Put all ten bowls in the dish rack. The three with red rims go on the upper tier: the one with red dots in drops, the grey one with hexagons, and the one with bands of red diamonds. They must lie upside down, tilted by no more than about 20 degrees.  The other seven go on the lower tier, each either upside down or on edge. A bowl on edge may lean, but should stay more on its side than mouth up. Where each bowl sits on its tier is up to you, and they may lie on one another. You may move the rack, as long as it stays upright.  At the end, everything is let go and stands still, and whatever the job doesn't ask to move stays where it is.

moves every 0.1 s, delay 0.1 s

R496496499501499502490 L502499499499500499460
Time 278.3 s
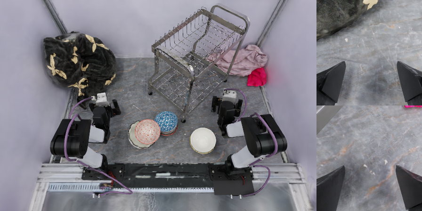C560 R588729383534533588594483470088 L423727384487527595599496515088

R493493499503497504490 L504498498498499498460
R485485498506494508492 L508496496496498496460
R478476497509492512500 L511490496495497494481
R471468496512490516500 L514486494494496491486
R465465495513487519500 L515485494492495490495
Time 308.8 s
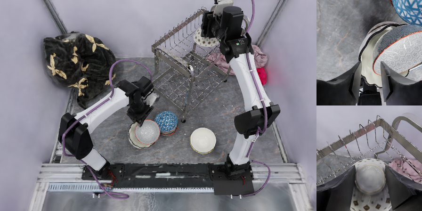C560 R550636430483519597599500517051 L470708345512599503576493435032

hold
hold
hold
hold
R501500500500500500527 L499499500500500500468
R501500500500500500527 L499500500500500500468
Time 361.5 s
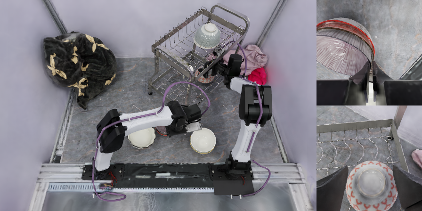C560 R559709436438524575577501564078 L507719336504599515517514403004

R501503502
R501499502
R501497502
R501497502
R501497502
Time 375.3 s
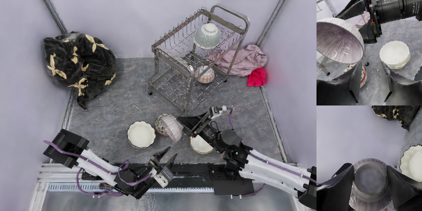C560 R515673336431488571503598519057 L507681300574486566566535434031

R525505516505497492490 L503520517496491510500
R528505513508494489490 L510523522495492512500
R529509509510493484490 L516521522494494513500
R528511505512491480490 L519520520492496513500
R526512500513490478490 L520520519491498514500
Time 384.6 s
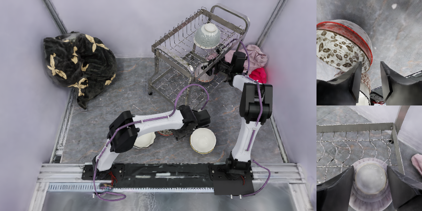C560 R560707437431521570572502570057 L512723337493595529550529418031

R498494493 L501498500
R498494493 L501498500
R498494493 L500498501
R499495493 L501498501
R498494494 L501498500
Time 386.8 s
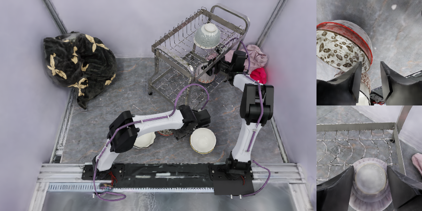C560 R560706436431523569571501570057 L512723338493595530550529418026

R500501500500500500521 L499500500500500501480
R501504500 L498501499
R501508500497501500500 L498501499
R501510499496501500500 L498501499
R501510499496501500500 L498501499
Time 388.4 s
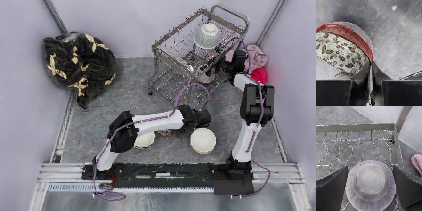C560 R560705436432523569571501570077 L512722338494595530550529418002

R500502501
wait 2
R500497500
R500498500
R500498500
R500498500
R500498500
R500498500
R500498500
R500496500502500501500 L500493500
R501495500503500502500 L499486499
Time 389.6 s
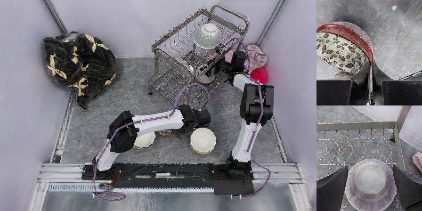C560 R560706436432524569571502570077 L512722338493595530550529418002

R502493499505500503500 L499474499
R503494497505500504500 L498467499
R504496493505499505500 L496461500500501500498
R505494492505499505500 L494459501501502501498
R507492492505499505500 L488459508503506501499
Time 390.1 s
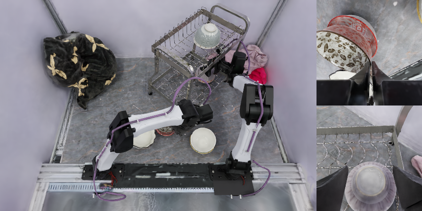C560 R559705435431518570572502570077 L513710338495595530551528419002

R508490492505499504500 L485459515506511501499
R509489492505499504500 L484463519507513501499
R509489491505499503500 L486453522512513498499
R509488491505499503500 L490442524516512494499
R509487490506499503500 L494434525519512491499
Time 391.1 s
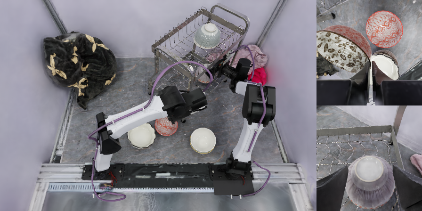C560 R564706432431509571572504569077 L508684345508588547540540418002

R510473467505499507500 L510457507526500479499
R507467459503499510500 L512462501526500477499
R503467463503499509500 L513468504522499480499
R496465463501499509500 L514471505521498479499
R492468462498500510500 L515473505520497478499
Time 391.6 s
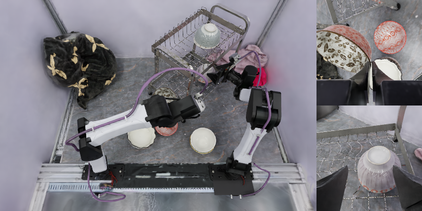C560 R567701421431503572572511569077 L508676342523575562544548424002

R487473455493500512500 L513477502519497478499
R490478465495500509500 L512475502516498480499
R488478467494500509500 L513472502516497478499
R486481466492500510500 L512474502516497476499
R482484458488500512500 L511477498517497476499
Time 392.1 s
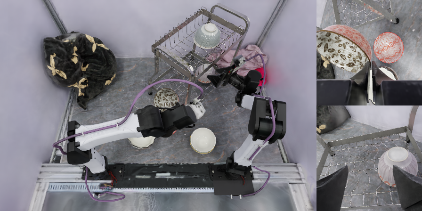C560 R564692408431499572570524567077 L510675340534563570550551430002

R484487466490500510500 L510477499515497478499
R484487467490501511500 L512474499515497476499
R484492466487502512500 L512474498515496475499
R481495459484502514500 L510477495515497474499
R485494469488501510500 L509475497513497477499
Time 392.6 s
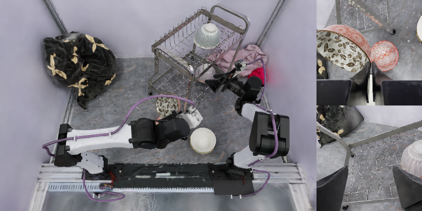C560 R557687395430498571565538565077 L511676335543551574555550434002

R486493469488502511500 L508474497512496476499
R486497468486502512500 L506473496512496475499
R482500460483502514500 L504476491513497474499
R487499470487501511500 L503477493511497477499
R487498471488502511500 L503474493510496476499
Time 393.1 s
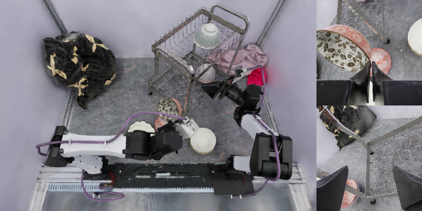C560 R550681382430496571559553561077 L512677330551537577562547436002

R487502471485502513500 L502474492509496474499
R483505464483502515500 L499477488509496474499
R480500460483501516500 L496479484508497473499
R480499461484501516500 L496478484507497472499
R482503466483501516500 L495478485506496473499
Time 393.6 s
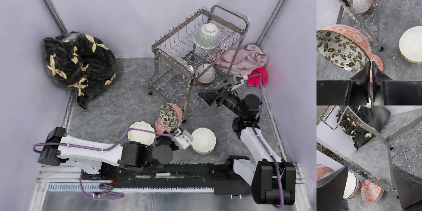C560 R543676368429493570549567556077 L513678323558522578568540438002

R482507467481501516500 L494478485504497473499
R482508468480501517500 L494478483503497473499
R484509472481502516500 L493479485502498475499
R485509471481502516500 L494480484500499475499
R487509472480502517500 L495481483499500476499
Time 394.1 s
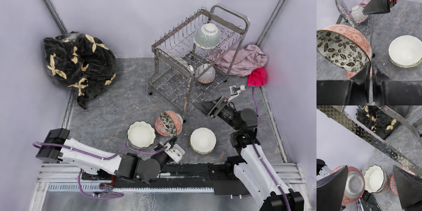C560 R534672352427488567531582548077 L512678315563507578573530439002

R490511478481502514500 L495483486499500479499
R493512481481502513500 L497487487498500481499
R496514486481503512500 L498490490498500484499
R496514485483502511500 L498492491499501486499
R498514491486502508500 L498493493499501489499
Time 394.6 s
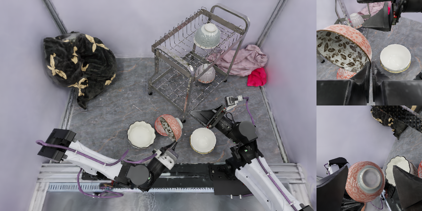C560 R528670339426484565512592537077 L512676310563497577577516438002

R500514496488503506500 L498493494500501491499
R501514498489503505500 L498493495500501492499
R500513495491502505500 L498495495500502493499
R500511495492502504500 L498497496500502494499
R500512498493502503500 L498497497500502495499
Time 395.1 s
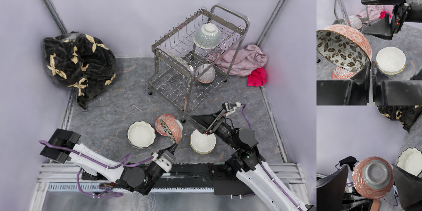C560 R527670333426483565502596528077 L512675308563493577578511438002

R500512499493502503500 L499497497501502495499
R500512499493502503500 L499497497501502496499
R500511497494502502500 L499498498501502497499
R501510500495502501500 L499498498501502497499
R502511503496503499500 L499497499501502497499
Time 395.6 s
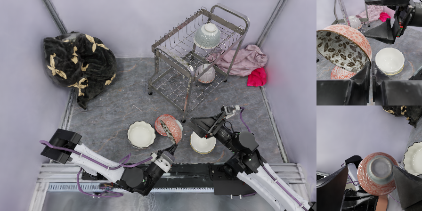C560 R526669330426481564496597523077 L512675307563492578578509438002

R502512506496503498500 L499497498501502497499
R501512506497503498500 L500496498500502497499
R501510505498503499500 L501495498500502497499
R501509505498503499500 L502496499500502498499
R501509504 L502497499
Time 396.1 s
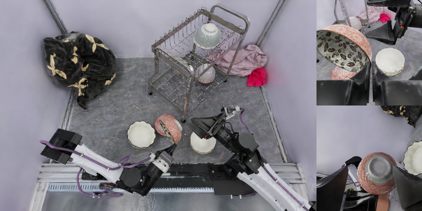C560 R526670331427483566496598521077 L511675307563491577578508438002

R500505502 L502499499
R500503500
hold
hold
hold
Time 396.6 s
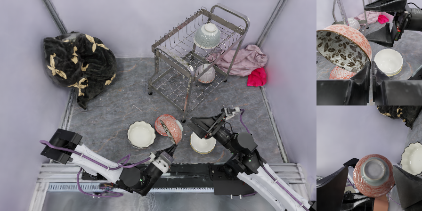C560 R527672331428484567497598520077 L512675307564490576577508436002

hold
hold
R499501501501501499500
R498501502501503499500
R495502504502506498500
R492503507503509498500
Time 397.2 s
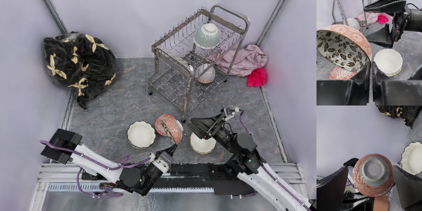C560 R526672331428485567497598519077 L512675307564490576577508436002

R487503509503510497500
R487501511504512497500
R492496511505511499500
R496491510506511501500
R498488509506509502500
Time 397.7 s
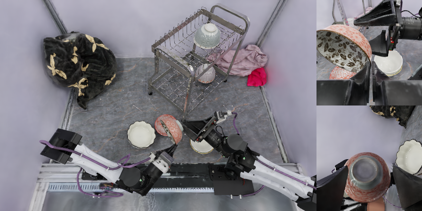C560 R519676331430489570503598518077 L512675307564490576577508436002

R496489505505507502500
R496491504504505501500
R496492503504504501500
R496492502504503501500
R494493501504502501500
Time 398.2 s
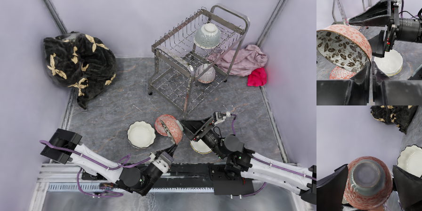C560 R517675331434487574503598520077 L512675307564490576577508436002

R495494500503502501500
R498494501503502501500
R500494502503502501500
R501494502503501500500
R500496502
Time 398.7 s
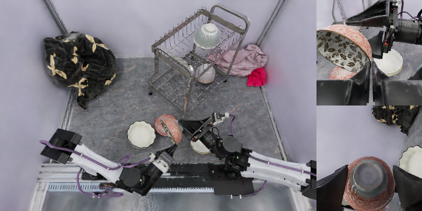C560 R516675331435486574502598520077 L512675307564490576577508436002

R500497502
R500497502
R500497502
R500498500
R500498500
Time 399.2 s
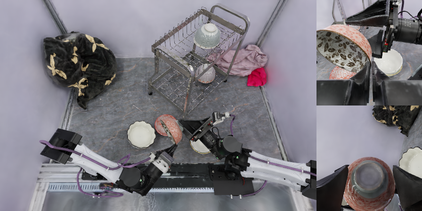C560 R516674331435485575503597522077 L512675307564490576577508436002

R500497499
R500497499
R499497499
R499497499
R500498499
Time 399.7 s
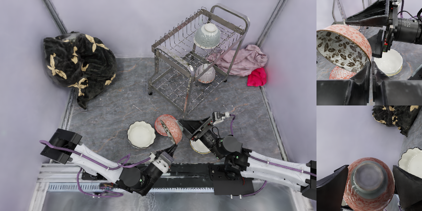C560 R516674331435485574503597522078 L512675307564490576577508436002

R500498500
R500498500
R500498500500500501460
R500498500500500501460
R500498500500500501460
R500499500500501501460
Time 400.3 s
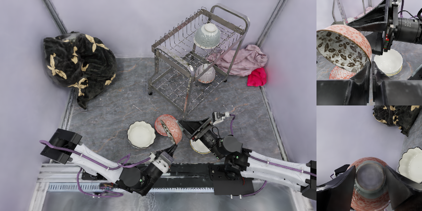C560 R516674331435484574503597523051 L512675307564490576577508436002

R500499500500501501460
R501499501500501501460
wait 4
L500500500500500500531
L500500500500500500531
L500500500500500500526
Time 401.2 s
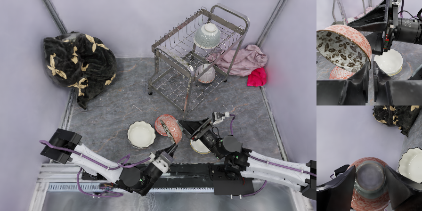C560 R516674332435485574503597523051 L511675307564490576577508436018

R501498499
R500497499
R500497498
R500497498
R500497498
R500497498
R500498499 L496502494
L491503488
R503499503 L485502484500500499500
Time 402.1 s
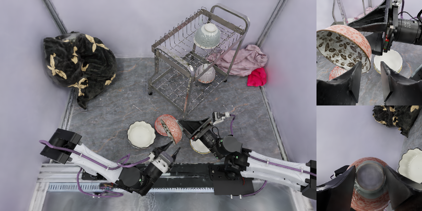C560 R516674332436484575502597523051 L511674305565490575576507435032

R507499508 L480501483
R513500514501500498490 L483511489501496503500
R516503519501499496490 L488521493502495508500
R518508519503497491490 L499529505503495512500
R517510517505494487490 L507531513503495514500
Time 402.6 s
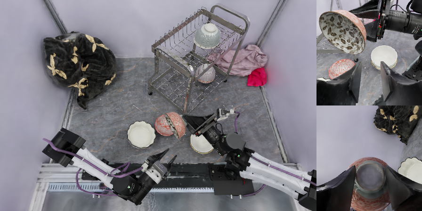C560 R522672338440481578503596526051 L507676299566489574575508434032

R517513513507492484490 L513529519501497515500
R516514509508490481490 L517529522500498516500
R517512504509489480490 L520526520498501516500
R518510501511488479490 L522523519496502516500
R519508499511488479490 L520524519493503518500
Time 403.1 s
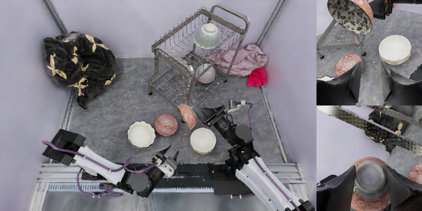C560 R535675348439484578522591536051 L512686308564500577575523438032

R519506498511488480490 L518525521491503519500
R521503499512489480490 L515527521488502522500
R524498500514489480490 L512529522486502524500
R525494507516490479490 L509530519485501525500
R525492514517492479490 L504531518485501525500
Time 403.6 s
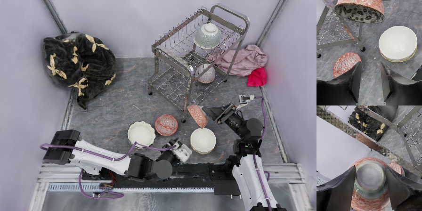C560 R546681352435491575539581544051 L519690316563521575569529434032

R519491514515493482490 L500528512488500521500
R514493521516493483490 L498525511488499520500
R513494529516495484490 L497521511488499519500
R513494533516496485490 L498516512489498517500
R509495539517498486490 L497514513489497516500
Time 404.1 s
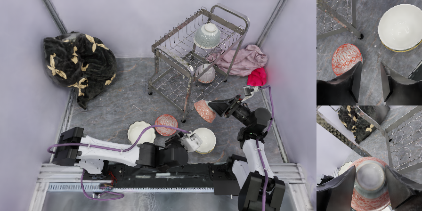C560 R554682362428494569550564558051 L521698322555548568560534428032

R504498542517499487490 L495514512489497516500
R499496543519499487490 L496513512488497516500
R493497546519499488490 L494513512488497516500
R492499548519501490490 L493512511488497516500
R490500549519502491490 L493513511489497517500
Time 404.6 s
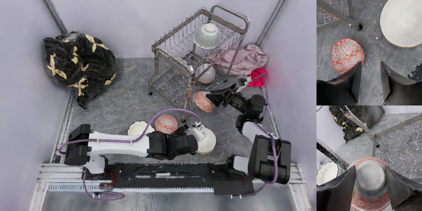C560 R553686375424493565554549568051 L521701326546564562556534424032

R495497537515503493490 L493510508492498513500
R494498537515503493490 L492510508492498513500
R492499538516503493490 L490510508491498514500
R487504545516503493490 L493508511490497515500
R485513546515503494490 L492509514489497516500
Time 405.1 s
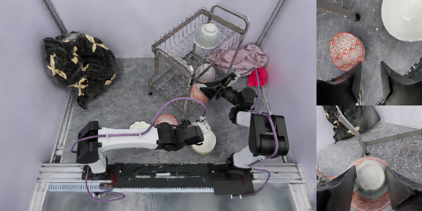C560 R547689388422489562556532576051 L521704329535577553552532420032

R486515545515504493490 L489511513488497518500
R489511539515504494490 L487511510489498517500
R488508540515504494490 L487510508491499516500
R486504540514503495490 L486509506492499515500
R485503541513503495490 L487507505493500513500
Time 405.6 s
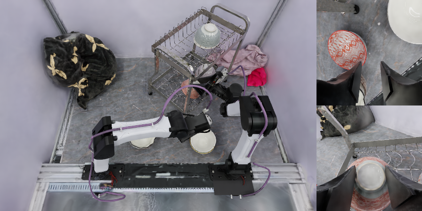C560 R540698401421486559557518580051 L521707333521588543550528418032

R490502533509503496490 L489504505495500511500
R494501529507503496490 L489503505497500509500
R496499527506503497490 L491502505498500508500
R496499528505502497490 L492502505498499507500
R495502525503502498490 L493502506499499507500
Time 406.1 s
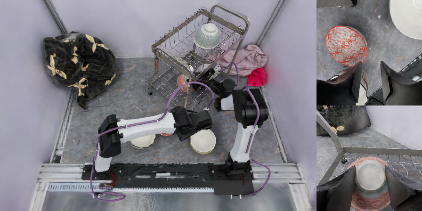C560 R535699411419483557557505582051 L519709333514592537548526416032

R496503521 L493502506499499506500
R498504516 L493502506500499506500
R499504516498502498490 L493501505500500505500
R500504517498502498490 L494500505501500504500
R499505519498502497490 L494500505501500504500
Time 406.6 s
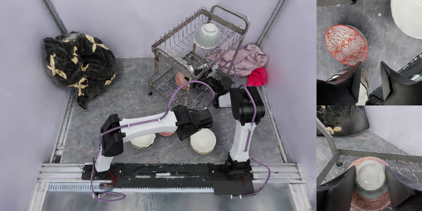C560 R533699414419482555556501583051 L519709334512593535547526416032

R498507518497502497490 L495500506501499504500
R498509515496502498490 L495500505501499503500
R499508512496502498490 L497500505
R501507511496502499490 L497500503
R502505510496502499490 L498500502
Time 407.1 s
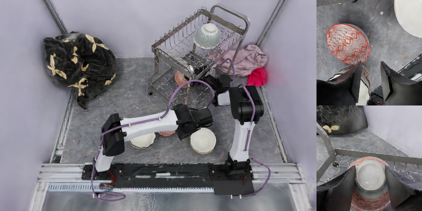C560 R532700417418483555556500583051 L518709334509593534547526416032

R502503510497502500490 L499500502
R502503510497502500490
R502503509498502500490
R502504506498502500490
R501503503
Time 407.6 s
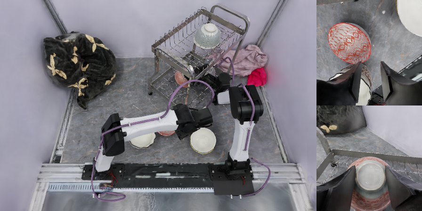C560 R532701419419485556557501582051 L517709335509593535547528416032

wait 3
R500498499
R500498499
R500498499
R500498499
R500498499
R500498499
R500498499
R499499500499500498490 L497508500499499501500
R498500501498500497490 L493515500498499503500
R496502502496500494490 L487529501496498506500
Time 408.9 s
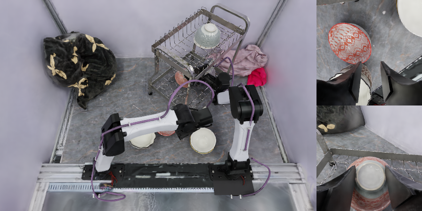C560 R533702420420486558558502581051 L517710335508593536547528416032

R495502503495500492490 L482536502495497507500
R494498502496499493490 L486530502495497505500
R494494501497499493490 L492529502496498503500
R495492501497499493490 L498525502497499500500
R496491500497500494490 L500520500
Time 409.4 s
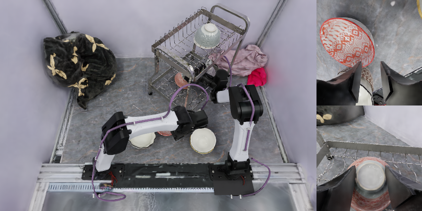C560 R531707421419496558558503581051 L511720337500594533548529417032

R495494500496500493490 L500520500
R495495499496499493490 L502518501498501498500
R495495498496499494490 L502515500498502498500
R495496498496499493490 L501512499
R495496498495499493490 L502507498
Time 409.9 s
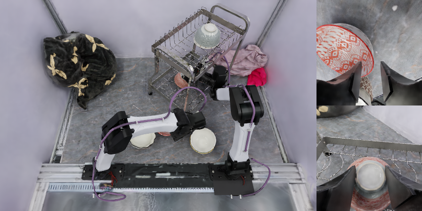C560 R530708422419504558558502581051 L511725338500594534548529417032

R495497498495499493490 L502504497
R495497498495499493490 L500504496
R496497496495499493490 L499504496497500500500
R496498496494499494490 L499504496
R496499495494499494490 L499502497
